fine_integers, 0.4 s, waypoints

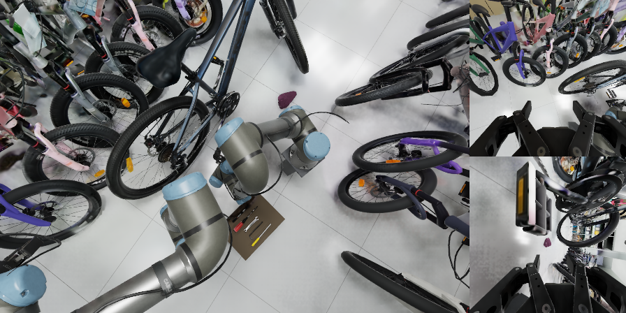R 288 -163 232, 37 -84 -40, 19 -35 92, 60. L 310 628 870, 47 0 -88, -1 -100 0, 88. Camera 31 91 1579, 15 -12 -98, -63 -78 0
28754,-16340,23216,19360,4388,2441,6031,31027,62790,87046,-30477,111,-7544,8758

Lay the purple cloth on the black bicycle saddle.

26021,-25949,26671,22756,-346,-1694,6006,31029,62778,87036,-30467,91,-7561,8760
